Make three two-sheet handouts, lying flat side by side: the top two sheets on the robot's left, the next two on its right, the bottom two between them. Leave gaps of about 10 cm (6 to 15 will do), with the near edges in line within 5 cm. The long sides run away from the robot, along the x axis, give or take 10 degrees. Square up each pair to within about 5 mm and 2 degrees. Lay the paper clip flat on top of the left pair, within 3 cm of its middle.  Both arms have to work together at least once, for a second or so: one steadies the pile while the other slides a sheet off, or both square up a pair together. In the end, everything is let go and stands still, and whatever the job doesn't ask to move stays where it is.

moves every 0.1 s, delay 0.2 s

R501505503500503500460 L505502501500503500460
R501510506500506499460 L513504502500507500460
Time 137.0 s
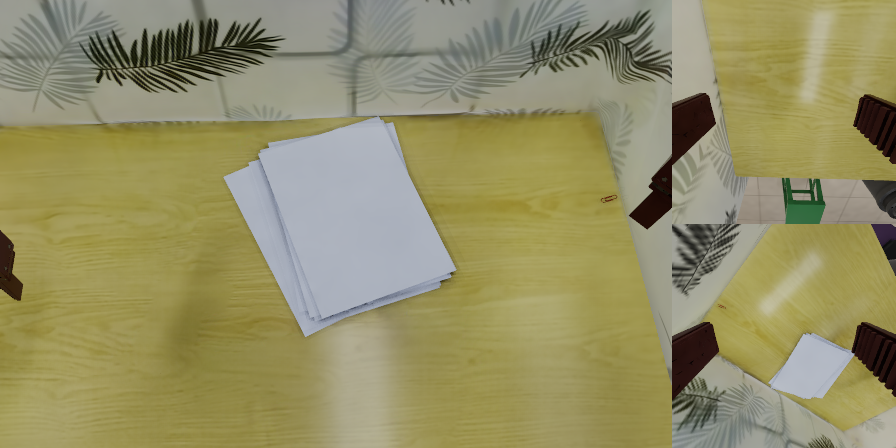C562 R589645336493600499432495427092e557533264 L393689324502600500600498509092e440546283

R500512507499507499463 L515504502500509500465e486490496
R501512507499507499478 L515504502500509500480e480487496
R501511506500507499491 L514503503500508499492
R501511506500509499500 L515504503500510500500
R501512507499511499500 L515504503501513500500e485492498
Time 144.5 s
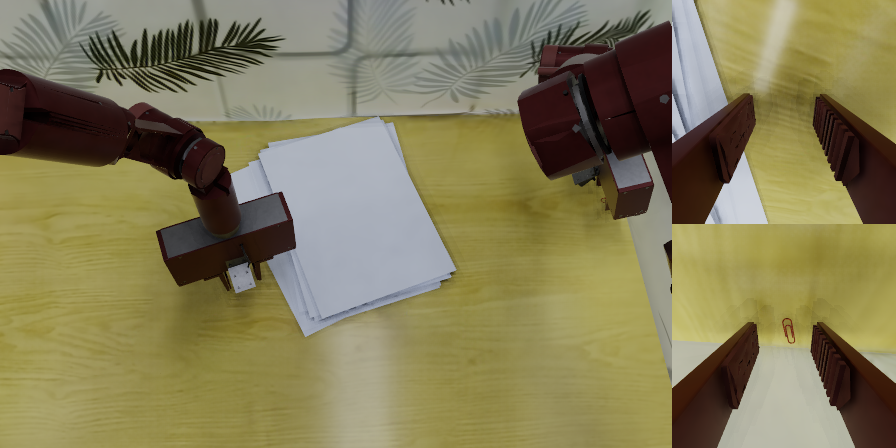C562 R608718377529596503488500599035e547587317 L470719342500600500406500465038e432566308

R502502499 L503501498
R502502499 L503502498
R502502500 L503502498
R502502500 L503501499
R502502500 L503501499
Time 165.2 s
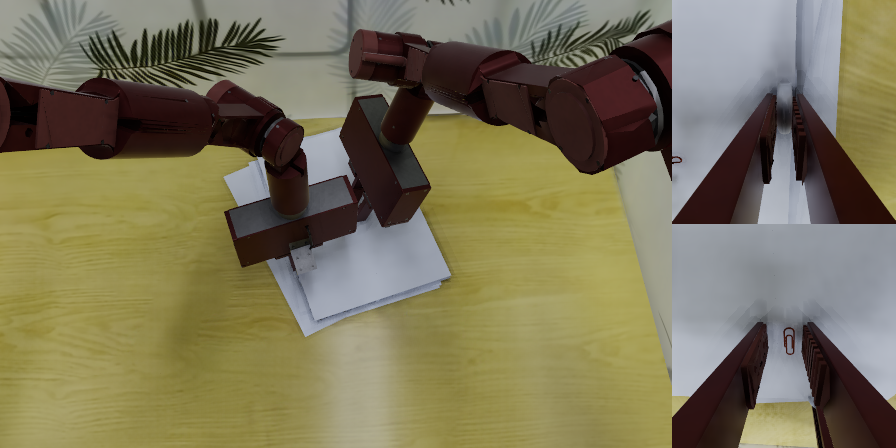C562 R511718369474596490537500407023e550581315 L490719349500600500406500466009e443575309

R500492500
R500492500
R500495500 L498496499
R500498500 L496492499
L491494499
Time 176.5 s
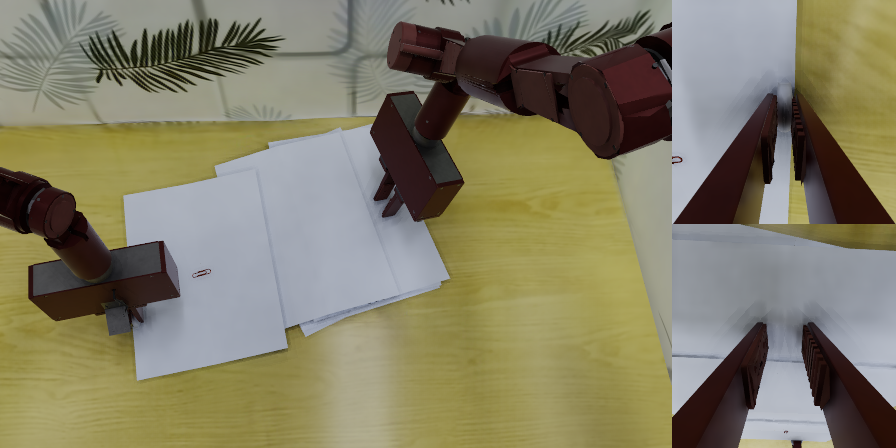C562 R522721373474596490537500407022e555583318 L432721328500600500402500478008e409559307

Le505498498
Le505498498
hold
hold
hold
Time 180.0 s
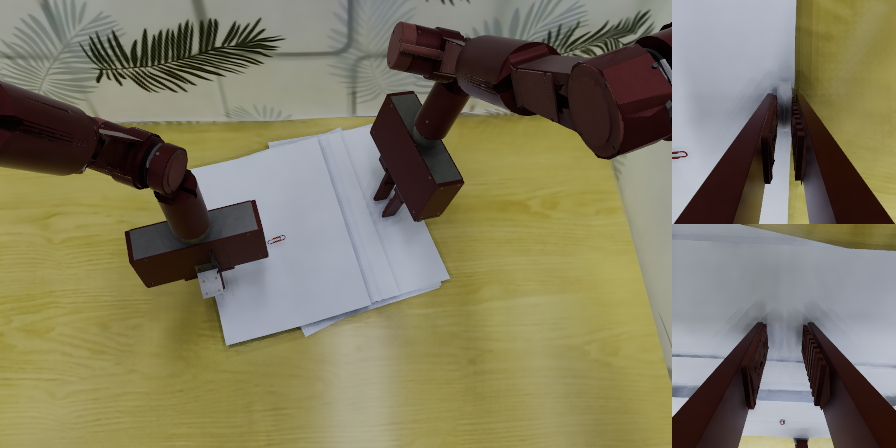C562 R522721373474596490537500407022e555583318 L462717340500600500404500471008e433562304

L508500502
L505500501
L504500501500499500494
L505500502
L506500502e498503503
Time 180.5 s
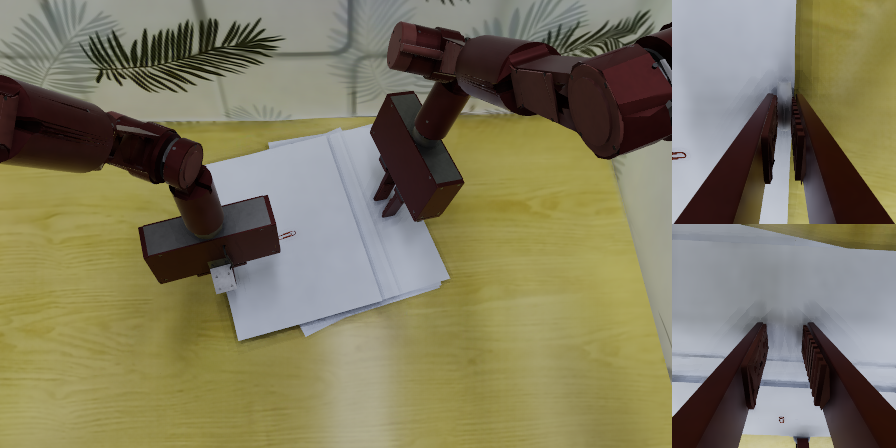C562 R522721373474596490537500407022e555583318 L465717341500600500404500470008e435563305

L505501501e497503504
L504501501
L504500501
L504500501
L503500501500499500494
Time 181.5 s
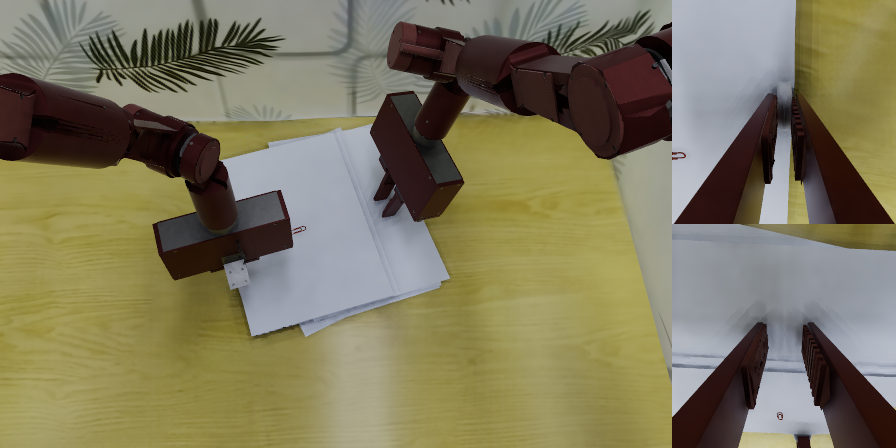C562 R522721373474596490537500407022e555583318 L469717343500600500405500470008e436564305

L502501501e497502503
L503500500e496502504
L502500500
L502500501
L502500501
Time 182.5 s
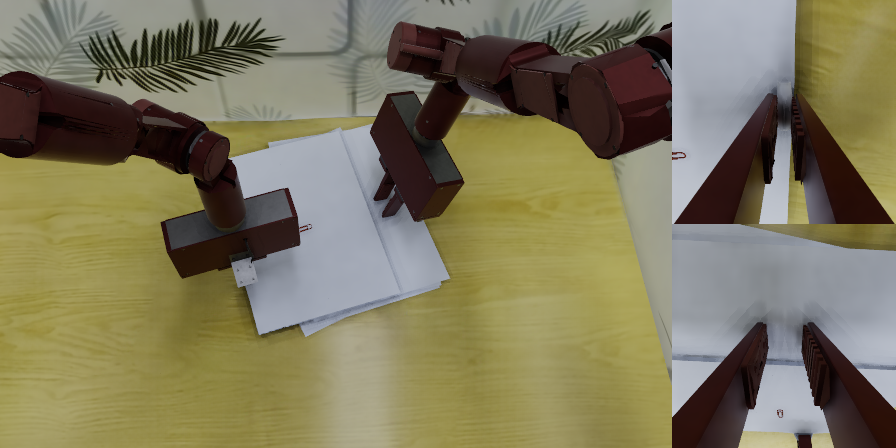C562 R522721373474596490537500407022e555583318 L471718344500600500405500469008e436565306

hold
L500500500500499500525
L500500500500499500525
L500500500500500500512
hold
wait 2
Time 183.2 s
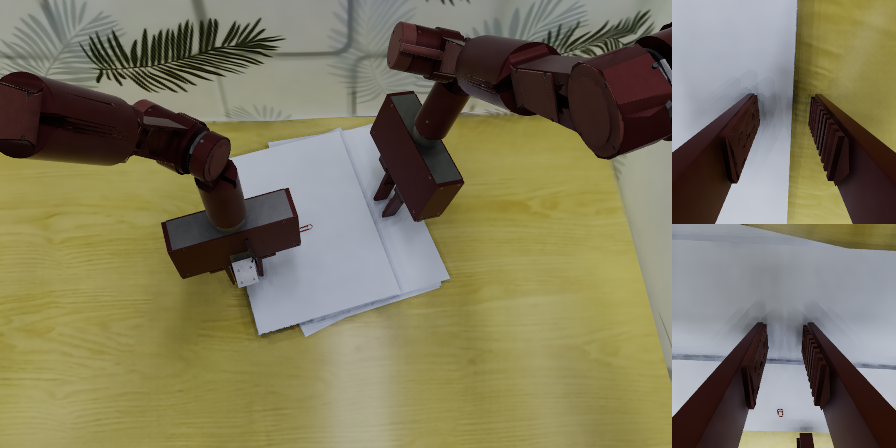C562 R522721373474596490537500407022e555583318 L471718344500600500405500469032e436566306

L500501500
L499502500
L500502500
L500502500
L500503500
L500503501
L499502501
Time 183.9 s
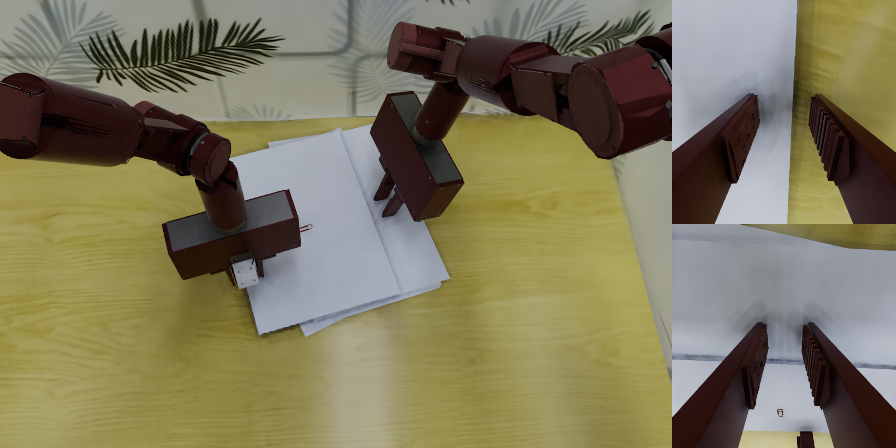C562 R522721373474596490537500407022e555583318 L471718343500600500405500469032e436566306

L500502500
L500502500
hold
hold
hold
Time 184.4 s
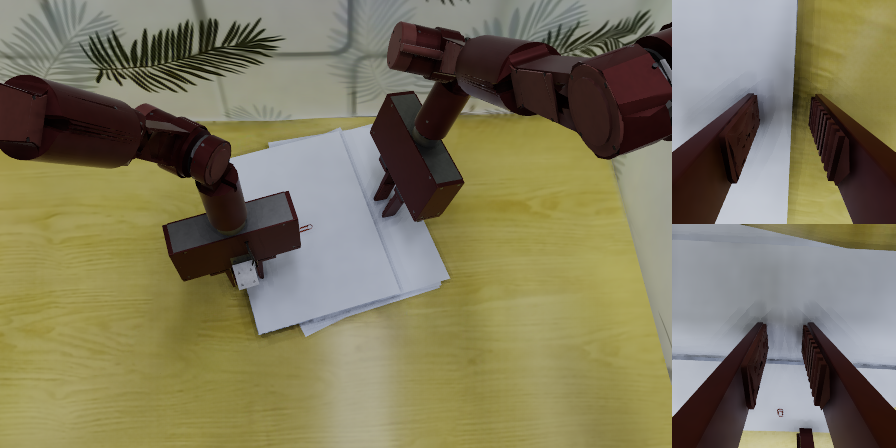C562 R522721373474596490537500407022e555583318 L471719343500600500405500469032e436567307

hold
L500501500500501500468
L500501500500501500468
L500500500500500500489
L500500500500500500493
L500500500500500500493
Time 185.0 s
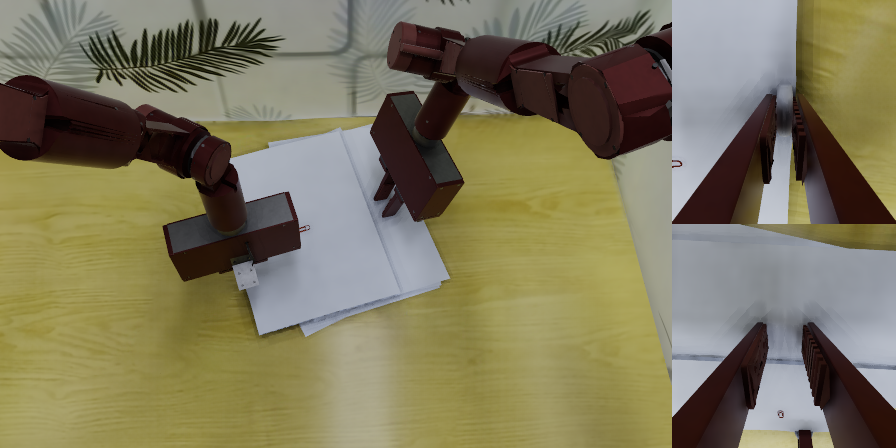C562 R522721373474596490537500407022e555583318 L471720343500600500405500469009e436567307

L500500500500500500493
L497497499
L494494498
L490495497
L488498497500501500493
L486500496
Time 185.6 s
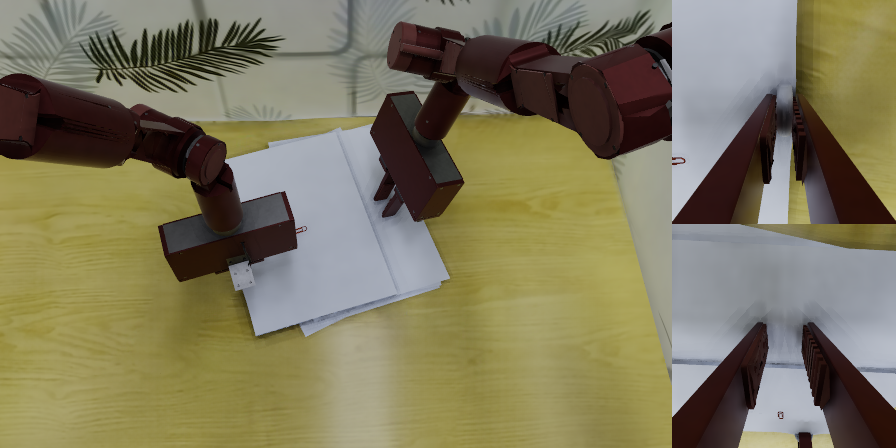C562 R522721373474596490537500407022e555583318 L469718342500600500405500469009e434566307

L486499496500501500493
L486499496
L487499496500501500493
L487500496
L487500497500501500493
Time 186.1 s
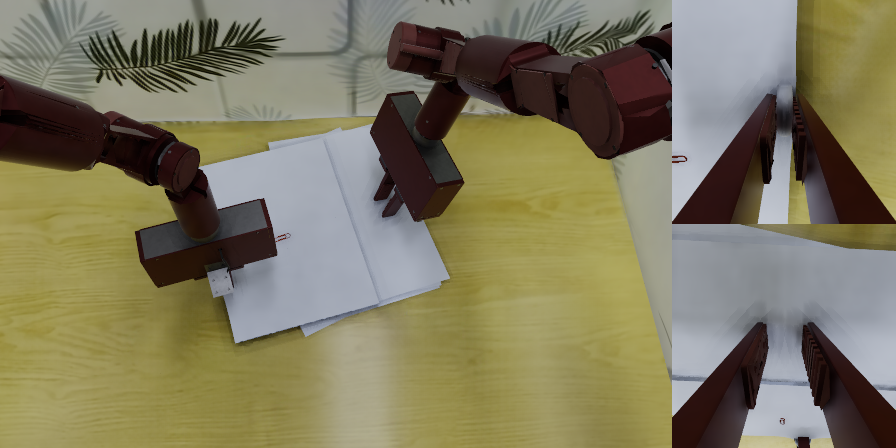C562 R522721373474596490537500407022e555583318 L462718340500600500404500471008e430563306

L490499498
L491499498
L488500496500501500493
L486500496
L486500496500501500493
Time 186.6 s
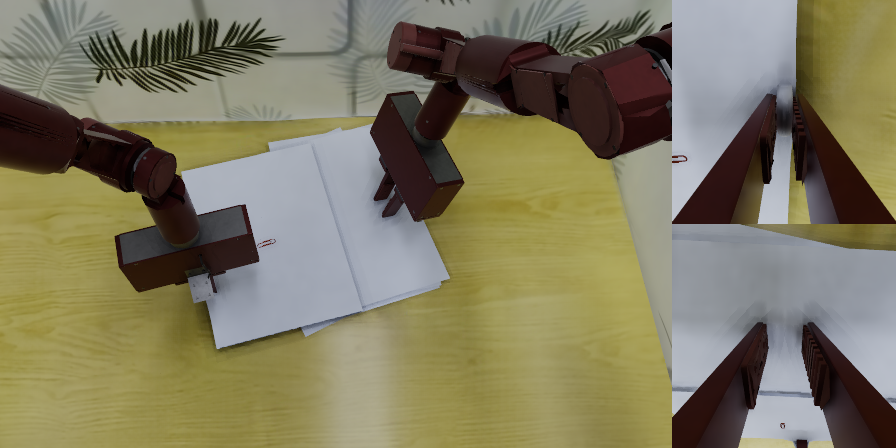C562 R522721373474596490537500407022e555583318 L456718338500600500404500473008e426562306

L487500496
L486500496500501500493
L486500496
L487500496500501500493
L492500498
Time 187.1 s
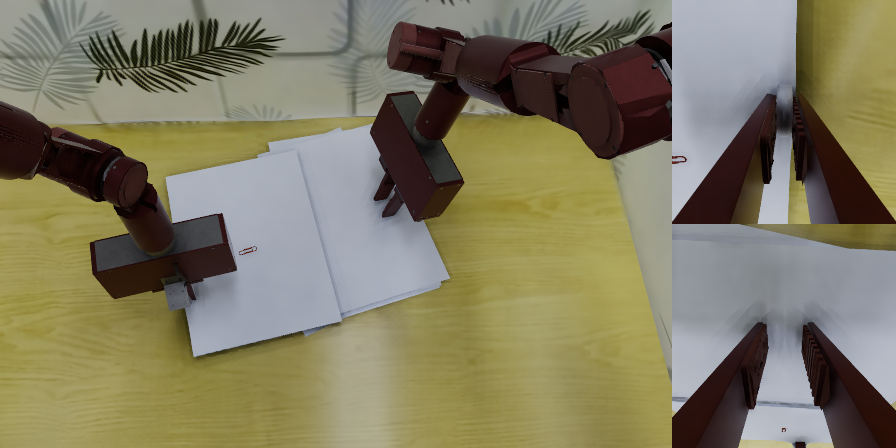C562 R522721373474596490537500407022e555583318 L449718335500600500403500475008e421560306

L491501498
L488502497500501500493
L487502496
L489502496
L490502497500501500493
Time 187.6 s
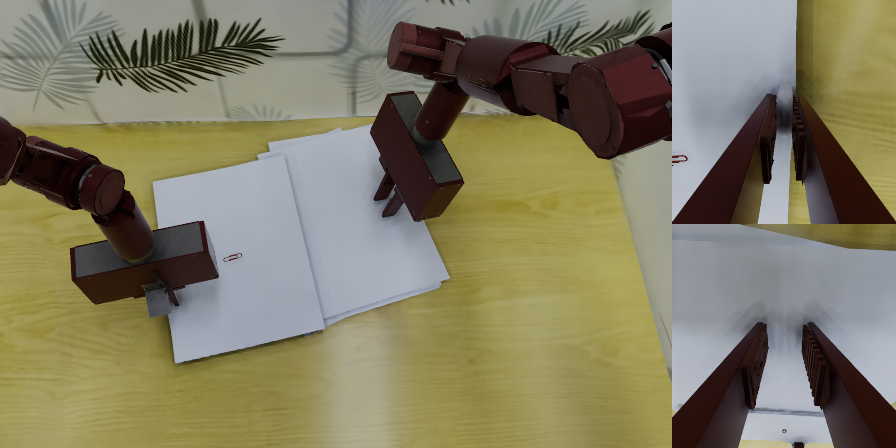C562 R522721373474596490537500407022e555583318 L444719333500600499403500476008e417560306

L490502498
L491502497
L493502498e500498498
L493501498500501500493e501498498
L494501498
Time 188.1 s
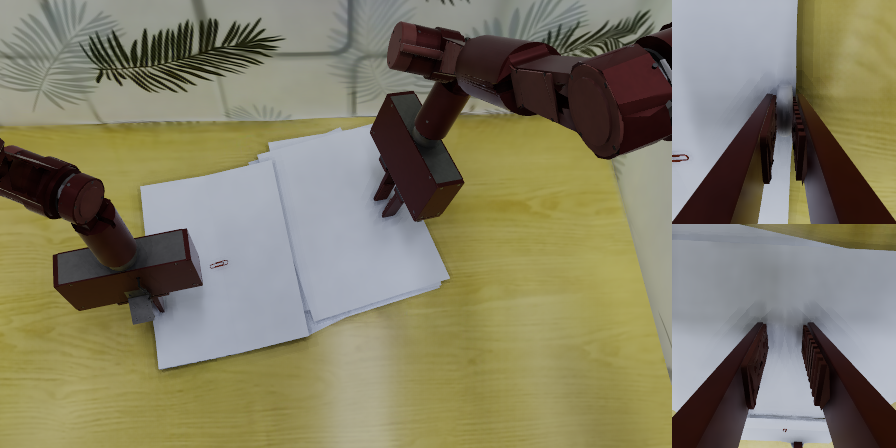C562 R522721373474596490537500407022e555583318 L439720331500600499402500478008e414559307

L495501498
L495501499
L495501499
L496501499
L497501499
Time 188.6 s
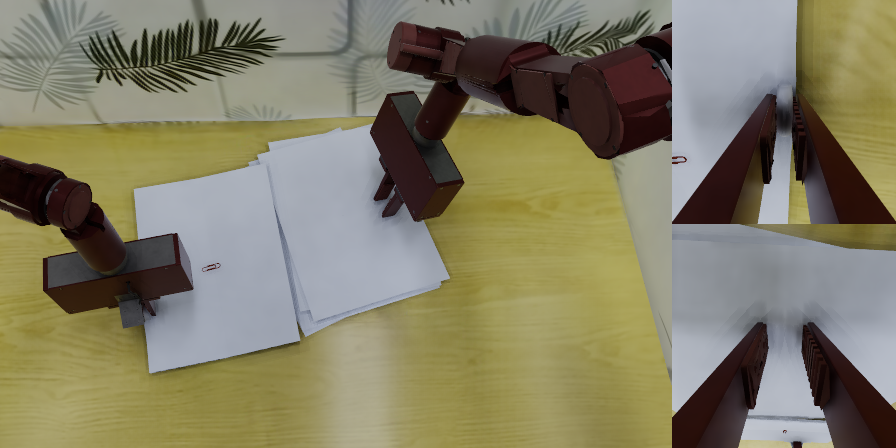C562 R522721373474596490537500407022e555583318 L436721330500600500402500478008e413559306

L497500499
L497500499
L497501499
L498501499500501500493
L498500500
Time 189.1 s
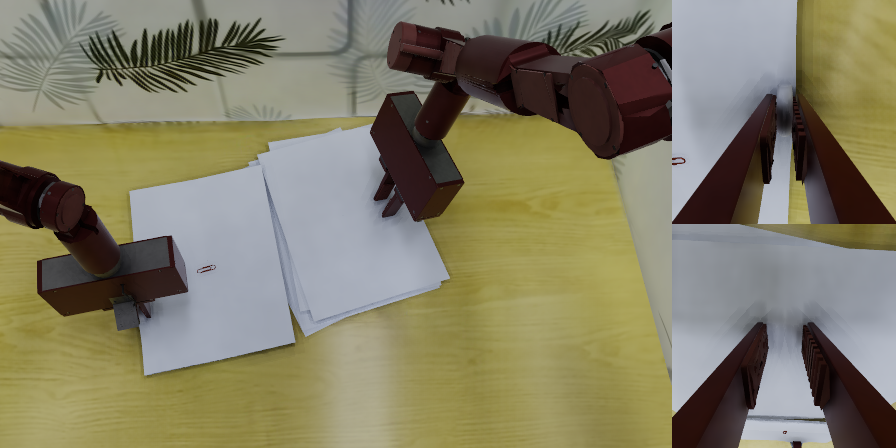C562 R522721373474596490537500407022e555583318 L435721330500600500402500478008e412559307

L497500500
L497501499
L498501499
L498500499
L498500500
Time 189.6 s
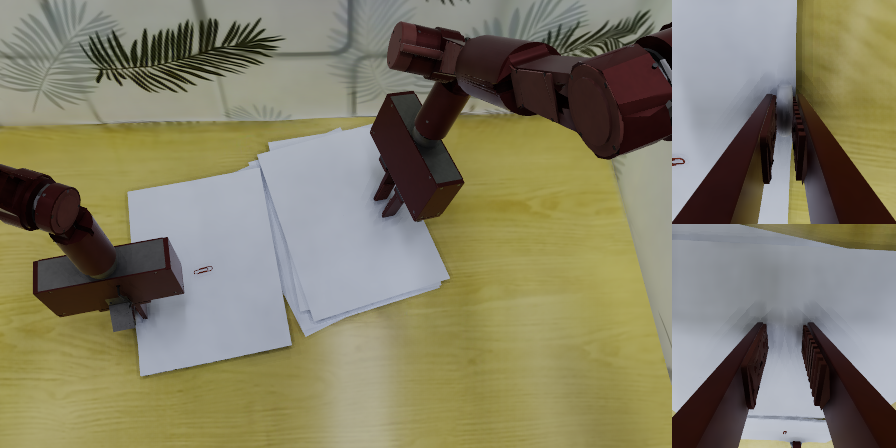C562 R522721373474596490537500407022e555583318 L434721330500600500402500479008e411559307

L498501500
L498501499
L498500499
L498500500
hold
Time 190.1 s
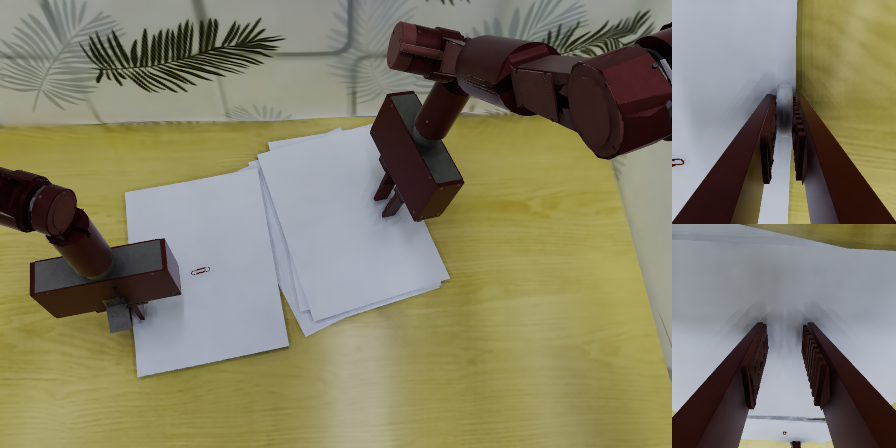C562 R522721373474596490537500407022e555583318 L433722329500600500402500479008e411559307

Le505499499
Le505499498
hold
hold
hold
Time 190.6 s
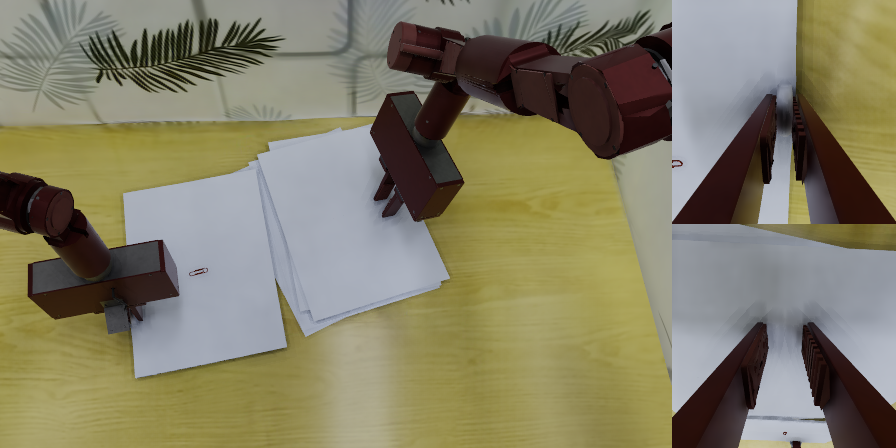C562 R522721373474596490537500407022e555583318 L432722329500600499402500479008e411559307

hold
hold
hold
hold
R500500500500500500506 L500500500500500500523
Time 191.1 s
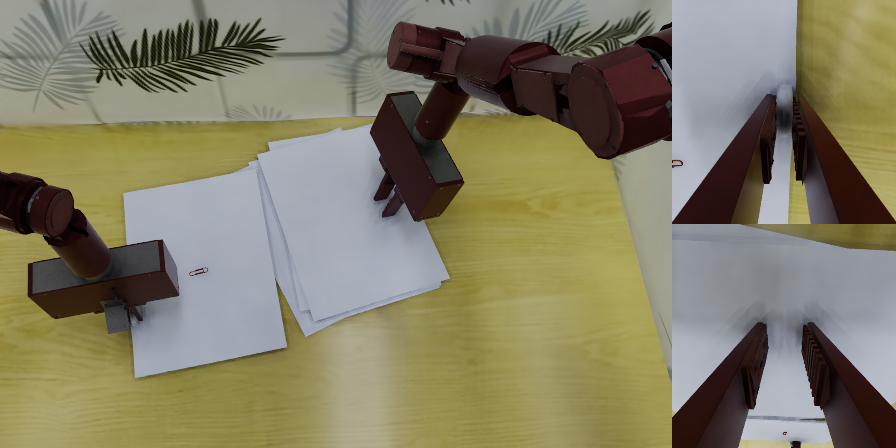C562 R522721373474596490537500407022e555583318 L432722329500600500402500479008e411559306

R500500500500500500506 L500499500500500500523
R500497500 L501494500500501500510
R500495501 L502489499
R500494500 L506490497500507500500
R500494499 L510493496500514500500
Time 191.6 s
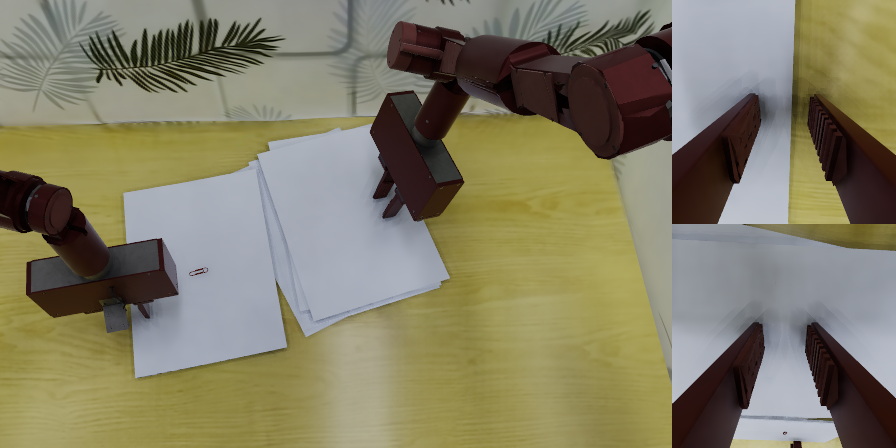C562 R522720373474596490537500407028e555583318 L432720329500600500402500480030e411558305

R500496500 L507496497500510500500
R501497500499506499500 L508498497500509500500
R503496499497513497500 L511499495500513500500
R502496499498511498500 L510500496500512500500
R502497499498512498500 L509500496500511500500
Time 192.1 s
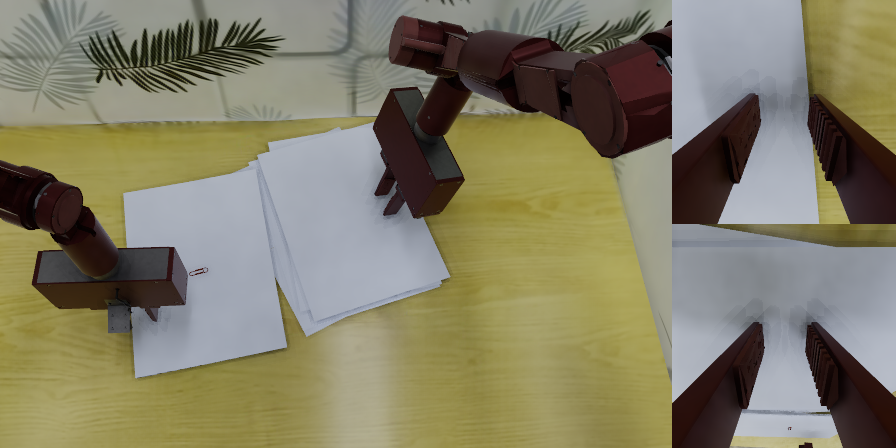C562 R523718373475596491527498404028e553581317 L437717327500600500400500502030e413556304

R504498499497516497500 L510500495500512500500
R505498499497517496500 L511500495500513500500
R504498499497518496500 L511500495500513500500
R504499499498518497500e500494497 L511500495500513500500
R505499499498518497500e504494499 L511500495500513500500
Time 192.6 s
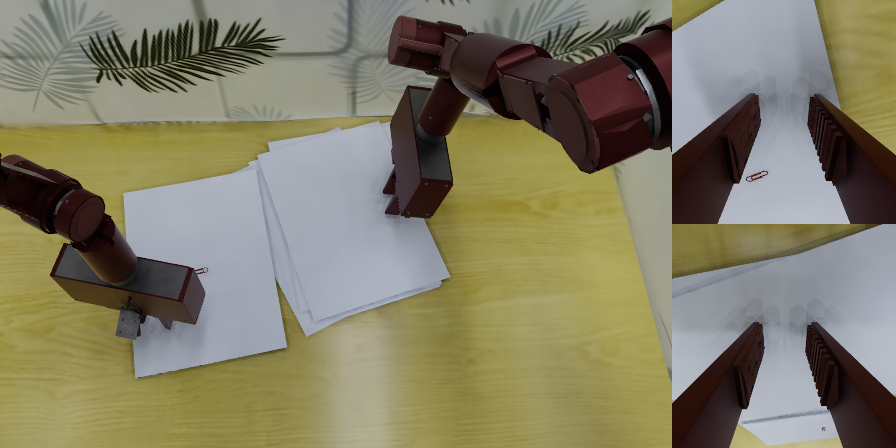C562 R525717373478597493498492400028e549579314 L443717325500600500403500524030e415556304

R505499499497517497500 L510501496500513500500
R504499499498517497500 L510501495500513500500
R504500498498518497500 L511500495500513500500
R504500498498518498500e502495498 L511500495500513500500
R505500499498517498500e506494500 L510500496500513500500
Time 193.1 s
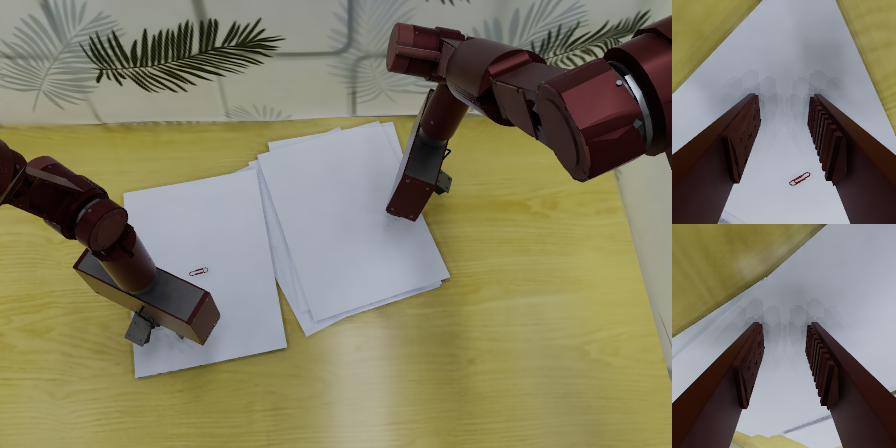C562 R527717372482598495464489407028e547578311 L449717323500600500412500548030e418557304

R505499499498517498500 L511500495500513500500
R505500499499518497500 L511500495499513500500e510500498
R505500499499518497500 L511500495499513500500e510500498
R504500498499518498500e503495499 L511500495500512500500
R504499499499518498500e507494501 L511500495500513500500
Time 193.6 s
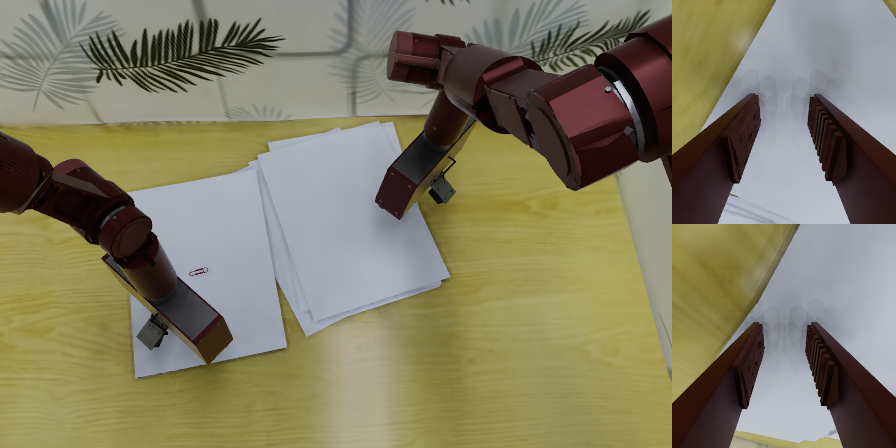C562 R530717371485599498435489425028e545577309 L454717321500600499426501568030e421557304

R504499499499517498500 L511500496500513500500
R505500499499518498500 L510500496500513500500
R505501498499518498500 L510500495500513500500
R505501499499518498500e502497499 L511500495500514500500
R504501499499517499500e505496501 L510500495500513500500
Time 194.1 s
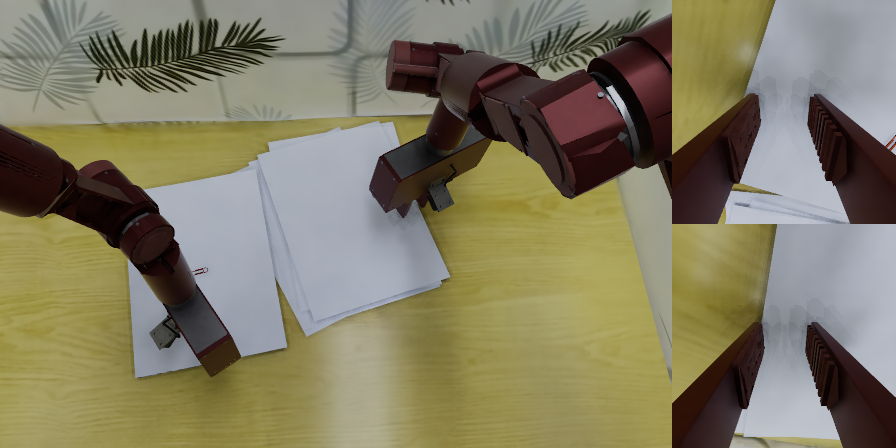C562 R532717370489599501413490453028e543576307 L460717319500600500445500584030e424558304

R503501499500516499500 L510501495500512500500
R502501499500510499500 L507501497500507500500
R502501499500503500500e507497503 L506500497500507500500
R503502499e512496505 L506500497500509500500
R502502499 L507500497500508500500
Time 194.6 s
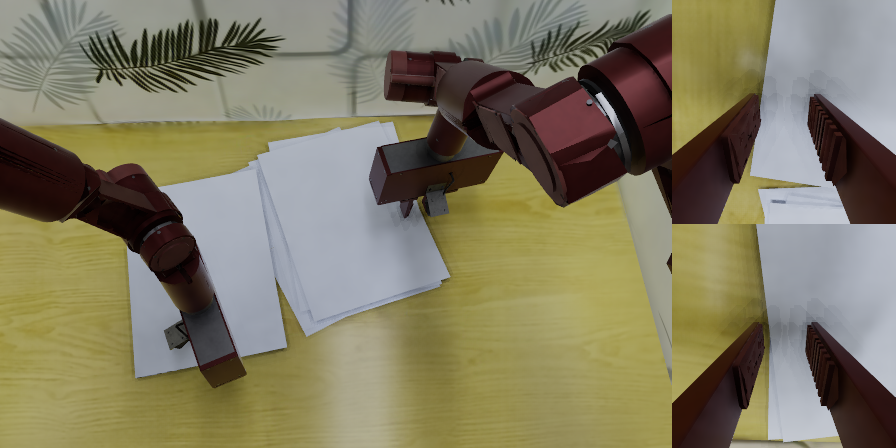C562 R534717370491600503404492473028e542575307 L465717317500600500463500593030e426559304

R502501499 L506500497500507501500
R502501500500501500500 L505501497500506500500
R501502500 L504502498500504500500
R500502500 L504502498500503500500
R500502500 L504502498500503500500
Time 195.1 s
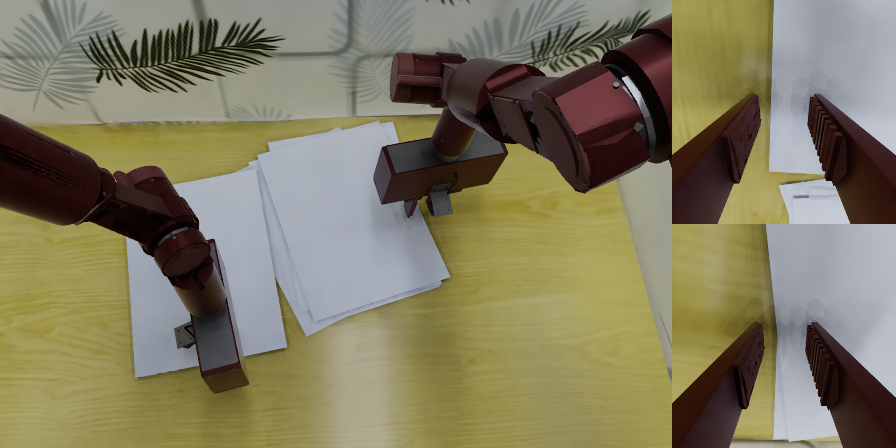C562 R535718370491600503404492474028e545574308 L468718316500600500474500597030e428560305

R500502500 L504502498
R500502499 L504501499500502500500
L503501499
L502501499500502500500
R500501500 L501502499
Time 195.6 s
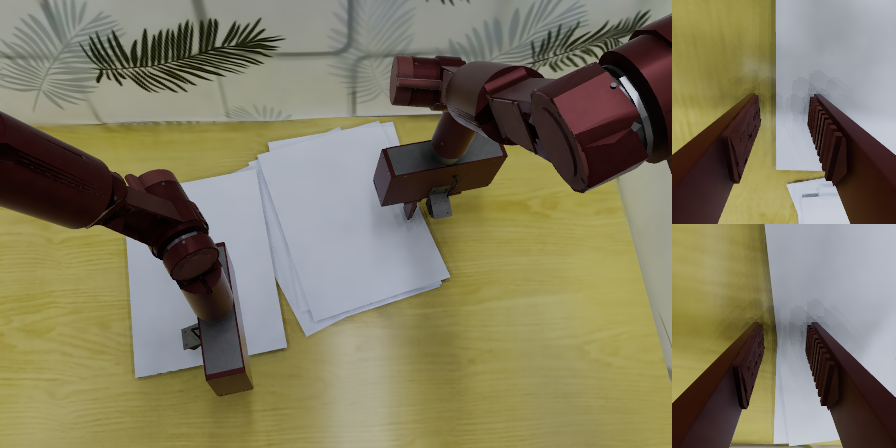C562 R535719370491600503404492474028e545575308 L470718315500600500478500598030e429560305

L500502499
R500501500 L500503499
R500501500 L500503500
R500502500 L500502500
Re504500503 L500502500
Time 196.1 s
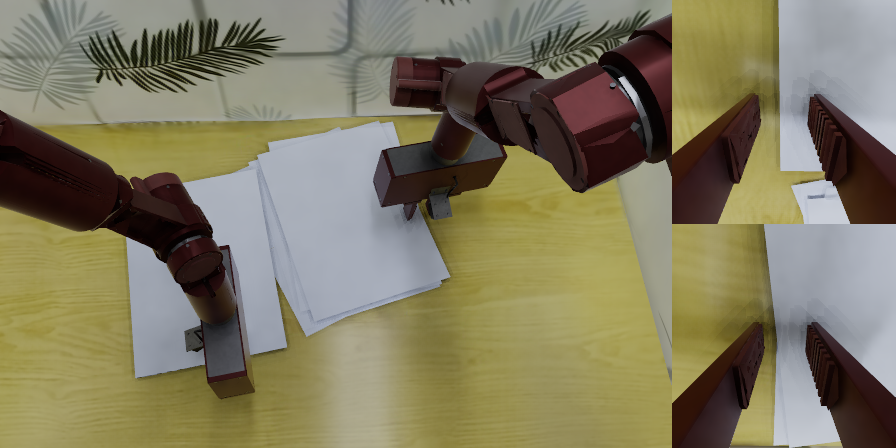C562 R535719370491600503404492474028e545575308 L471719315500600500480500598030e430561305

Re504500503 L500503499
R500501500 L500503499
R500502500 L500502500
L501502500
L500503500e506501498
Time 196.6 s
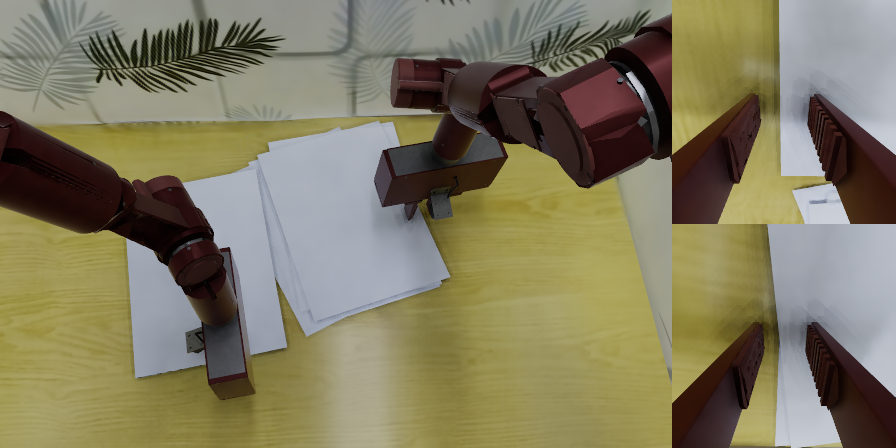C562 R536720370491600503404492474028e546575309 L471721315500600500480500598030e431562306

R500501500 L500502499
hold
hold
hold
hold
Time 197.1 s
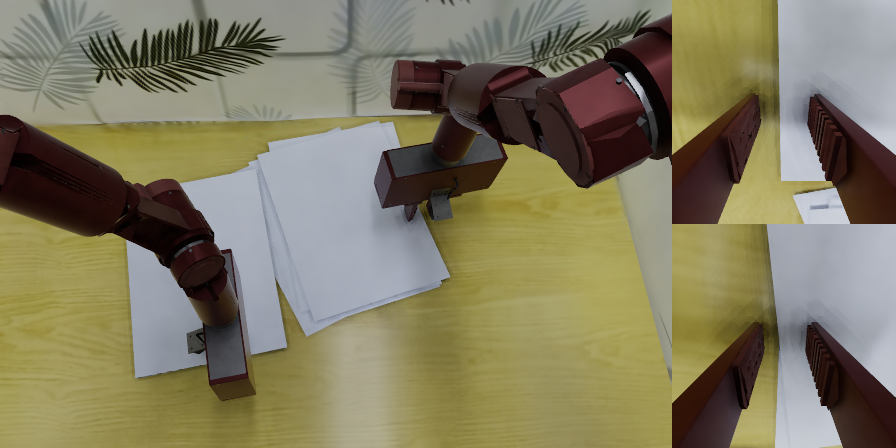C562 R536720370491600503404492474028e546575309 L471722315500600500480500598030e433562305

R500500500500500500472 L500500500500500500470
R500500500500500500472 L500500500500500500470
R500501500500500500492 L500500500500500500491
R500500500500500500492 L500500500500500500493
R500500500500500500492 L500500500500500500493
L500500500500500500493
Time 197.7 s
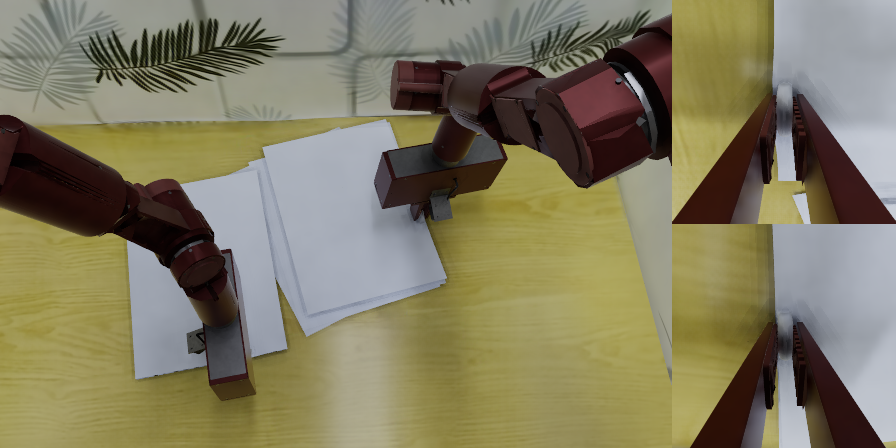C562 R536720370491600503404492474009e546575309 L471722315500600500480500598009e432562305

R503497499 L497498500
R506493499 L494495500
R510495499 L491496499
R513498498 L489499498
R514499497500501500492 L488499498
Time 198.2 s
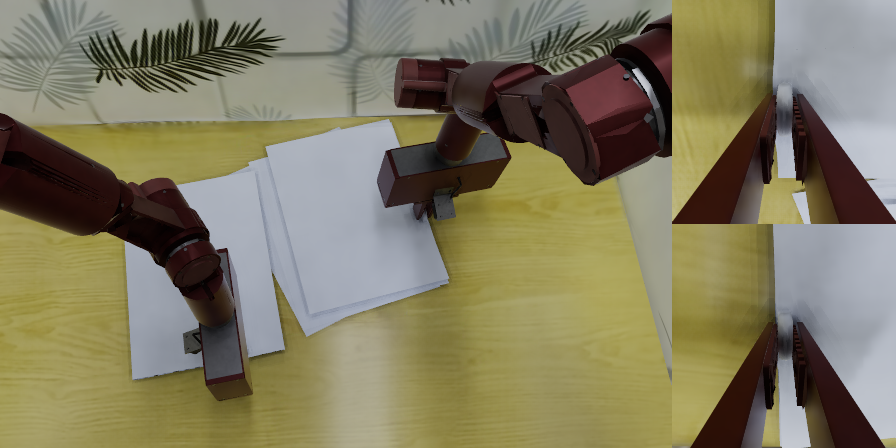C562 R537719369491600503404491474009e547574309 L469720314500600500480500598008e431561305

R514499497 L488499498
R514500497 L488500498
R514500498 L488500498
R513500498500501500492 L488500498
R514499497 L488500498
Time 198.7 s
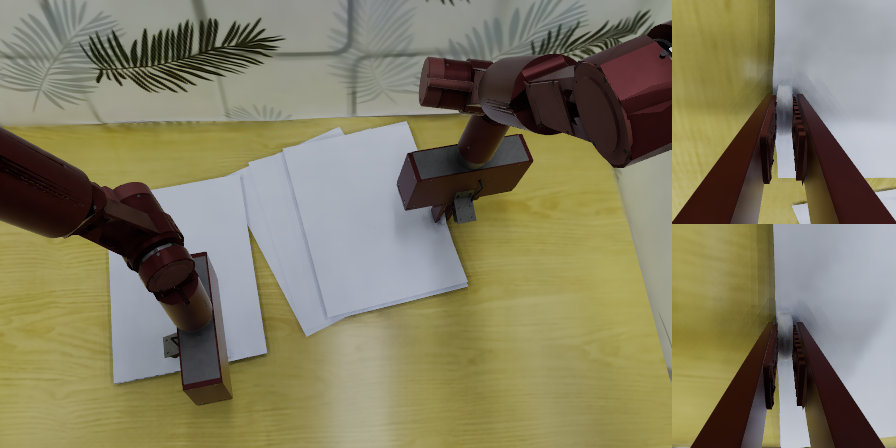C562 R545719368491600503404492475009e551572310 L463720313500600500480500598008e427560305

R510499498 L492499499
R510500498e500500500 L492499499
R512501497500501500492e501500500 L489500499
R514501497 L488501498
R514501497 L488501498
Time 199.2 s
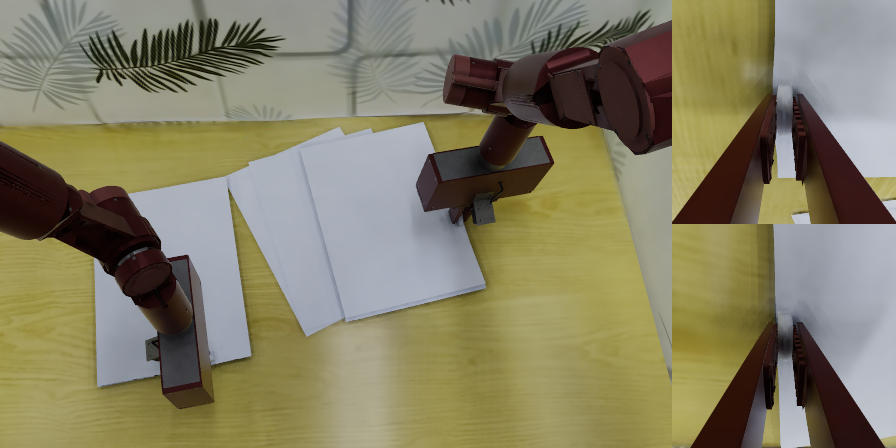C562 R552719367491600503403492476009e554570311 L457720312500600500480500598008e424559305

R514501497 L487500498
R513501498500501500492 L488500498
R512500498 L489500499
R511500498 L491500499
R507501498 L494500499
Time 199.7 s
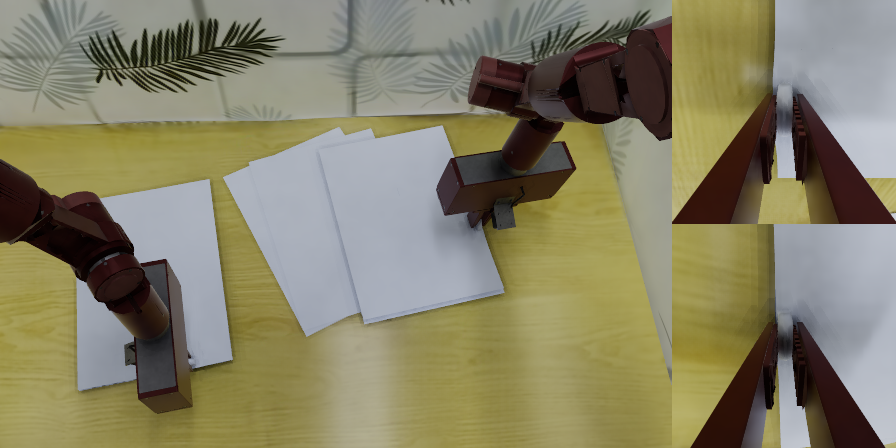C562 R558719366491600503403492477009e558569312 L451720310500600500480500598008e421558305

R507501499e498502500 L495501499
R508502499500501500492e498502501 L494501499
R508502498 L493501499
R507502498 L493501499
R506501499 L494501499
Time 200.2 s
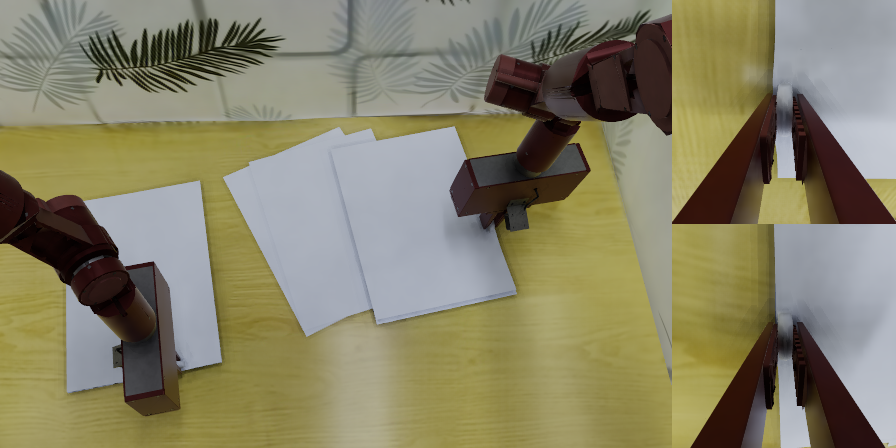C562 R562720366491600503403492478009e559569313 L448721310500600500480500598008e419558305

R506501499 L495501499
R505501499 L496501499
R505501499 L496501499
R505501499 L496500500
R504501499 L496500500
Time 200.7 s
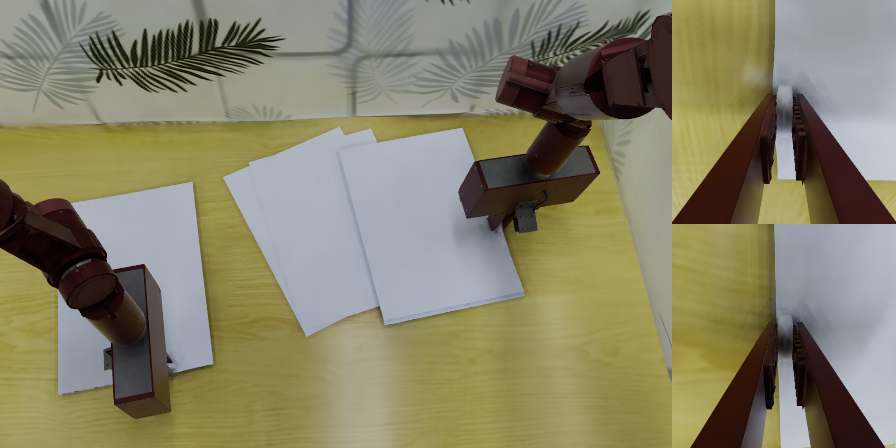C562 R565720365491600504403492478009e561569314 L445721309500600500480500598008e418557305

R503501499 L497500499
R503501499 L497500499
R503501499 L497501500
R503501499e497502500 L498501500
R503501500e496502500 L498500499
